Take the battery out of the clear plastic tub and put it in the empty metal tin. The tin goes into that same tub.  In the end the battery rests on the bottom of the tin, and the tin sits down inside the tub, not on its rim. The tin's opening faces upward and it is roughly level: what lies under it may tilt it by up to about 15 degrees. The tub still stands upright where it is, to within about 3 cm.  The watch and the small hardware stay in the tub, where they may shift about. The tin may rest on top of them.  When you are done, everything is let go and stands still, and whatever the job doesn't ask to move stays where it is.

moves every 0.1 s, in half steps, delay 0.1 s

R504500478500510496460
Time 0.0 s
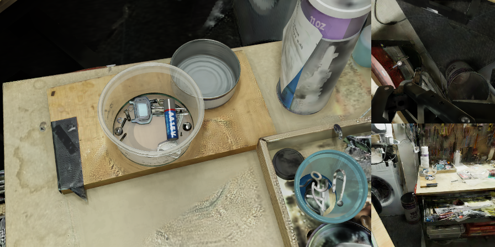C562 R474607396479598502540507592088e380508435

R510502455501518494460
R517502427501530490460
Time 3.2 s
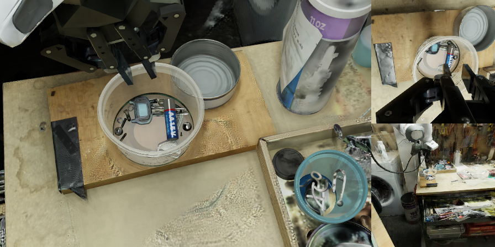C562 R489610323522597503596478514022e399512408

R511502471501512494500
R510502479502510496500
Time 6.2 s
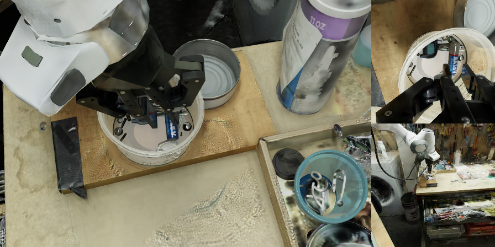C562 R495628319525597502597475503022e407517401

R509526507
R509526507
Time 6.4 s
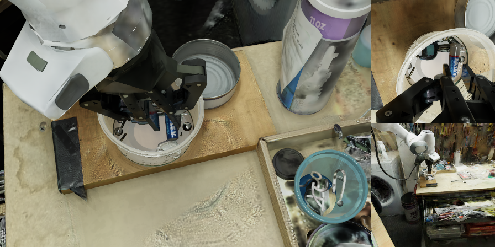C562 R495629319525597502597474503022e407518400

R509526507
R509526507
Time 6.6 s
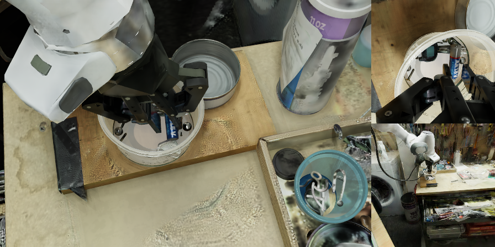C562 R496631320526597502597474503022e408518399

R507520507
R505514507
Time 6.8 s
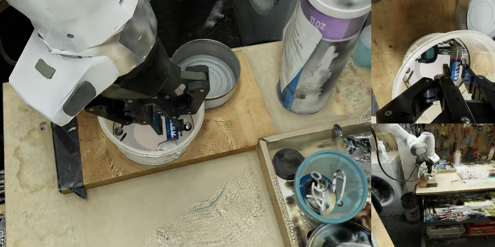C562 R496632320525597502597474503022e408519399

R504508504
R504506504
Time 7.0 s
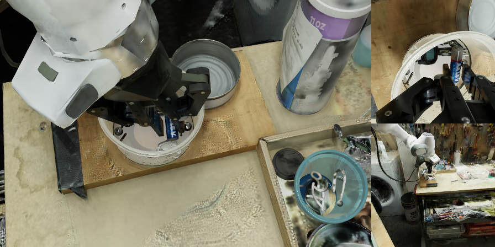C562 R497633320526597502597474503022e409519399

R501504506
R501504506
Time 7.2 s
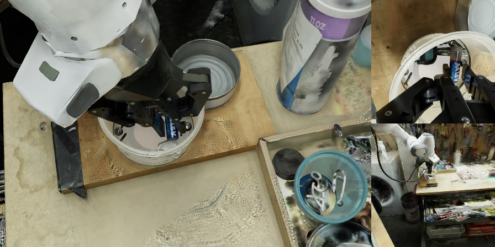C562 R497633320526597501597474503022e409519399

R500502504
R497502506
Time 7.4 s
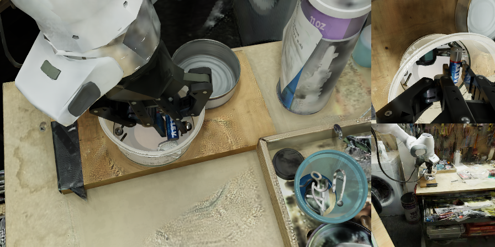C562 R497633320526596501596474503022e409519399

R497500506
R497500506
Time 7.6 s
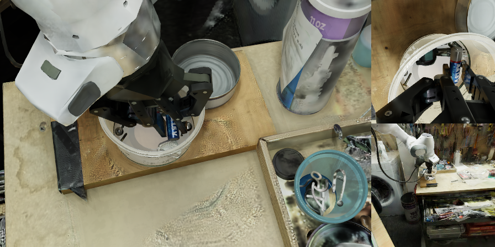C562 R497633320526596501596474503022e409519399

R497500506
R497500506
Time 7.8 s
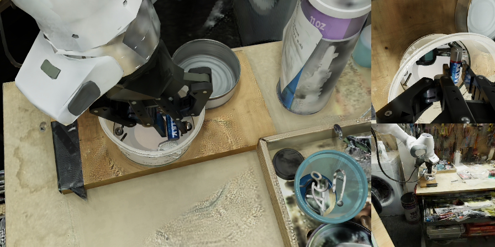C562 R497633320526596501596474503022e409519399

R497502506
R498502504
R498502504
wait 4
R500500500502500500479
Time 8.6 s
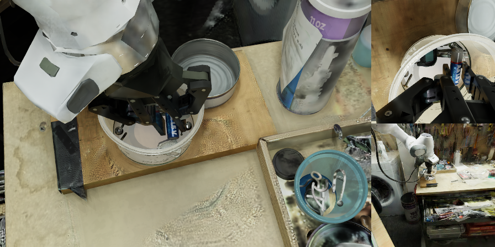C562 R497633320526596501596474503022e409519399

R500500500502500500479
R500500500500500500482
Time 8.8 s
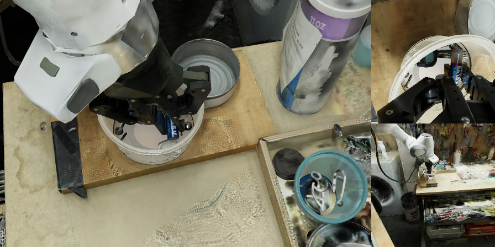C562 R497634320526596501596474503016e409519399

R500498496500500500487
R500498496500500500487
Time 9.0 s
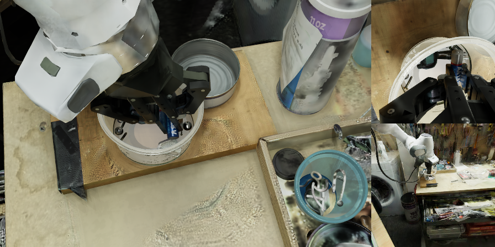C562 R497634321526596501596474503014e409519399

R500498496500500500487
R500498496
R500498496
R500498496
R500498496
R492468495
R484438497
R484394497
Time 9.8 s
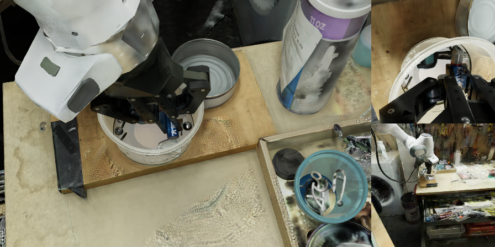C562 R497633321526596501596474503014e408518400

R484358497
R497370512499510508490
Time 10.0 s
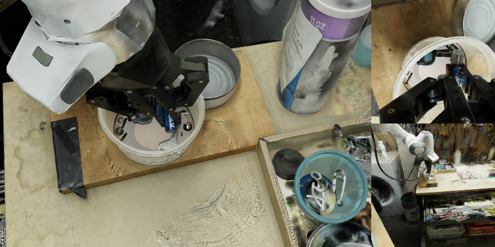C562 R496627321527596502596473503014e406517402

R506398527501522516490
R518446544502532526490
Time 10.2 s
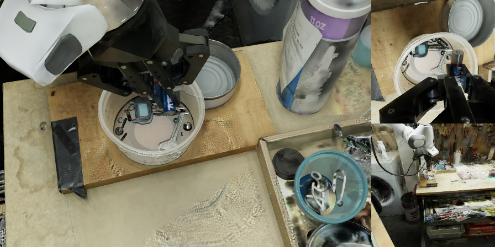C562 R496615323525597502597475500014e403515405

R530480551501536530490
R529496537500528524490
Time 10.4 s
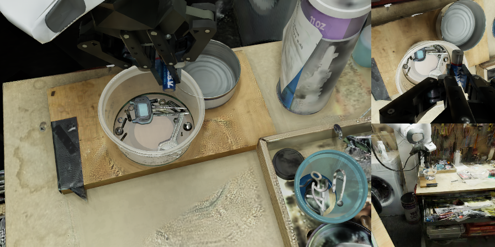C562 R497613326521598502598479494014e403514407

R528502527498526522490
R523504514498524520490
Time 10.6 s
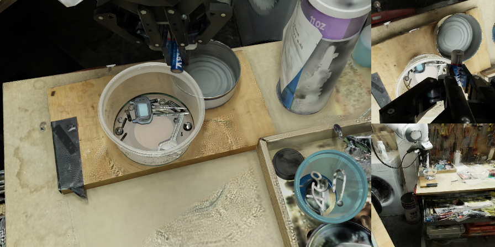C562 R499613331515599501598485487014e404514408

R521504508498524518490
R524502506499520516490
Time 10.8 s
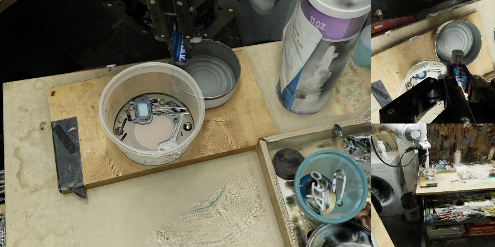C562 R500614334511599501598490482014e405514408

R520500502499516514490
R518498500497514512490
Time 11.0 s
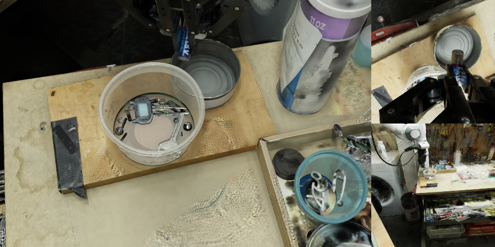C562 R501614336508600501597493478014e406515408

R518498498497514512490
R518498498497514512490
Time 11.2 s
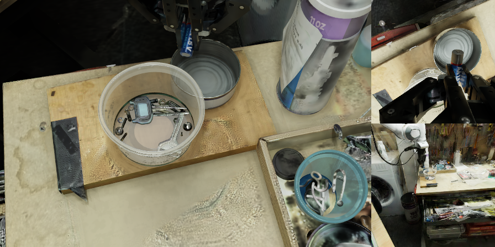C562 R502614337506600502597495475014e407515407

R518498500497514512490
R518498498497510510490
